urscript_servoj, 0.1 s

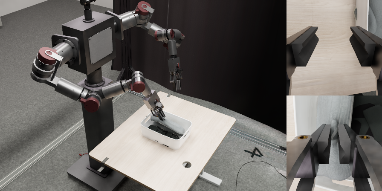R joints 153 -103 -103 -50 17 85 41, 451 22 121, 27 35 -90, 0 -93 -36, 9. L joints 31 62 -35 -111 -52 95 -83, 430 238 199, 32 -23 -92, -1 -97 24, 43. Camera 1203 -1302 1317, -46 69 -56, 83 56 0
servoj([2.6709, -1.7896, -1.8005, -0.8692, 0.3024, 1.4907, 0.7133]) # right
rq_move(228) # right
servoj([0.5419, 1.0756, -0.6118, -1.9367, -0.9094, 1.6661, -1.4539]) # left
rq_move(122) # left

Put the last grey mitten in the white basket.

servoj([2.6527, -1.7833, -1.8230, -0.8241, 0.3152, 1.4296, 0.7074]) # right
rq_move(255) # right
rq_move(120) # left
